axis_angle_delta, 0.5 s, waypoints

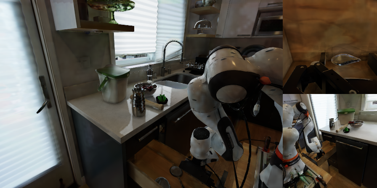R 305 32 -299, 0 -18 -98, 100 -4 0, 76. Camera 170 666 428, 62 -70 -36, -75 -66 1

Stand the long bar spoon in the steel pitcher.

position: -0.2 0.2 -0.1; rotation: 0.64 0.58 0.50 0.7; gripper: 7.5
